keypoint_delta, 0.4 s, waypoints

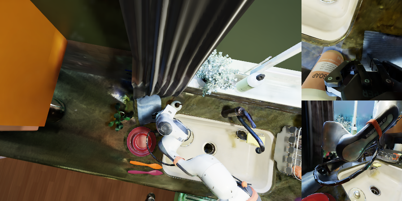R 78 1227 114, 2 95 32, -99 7 -14, 28. Camera 1249, 0 99 15, 100 0 0

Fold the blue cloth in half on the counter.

R499513503499500505490498503
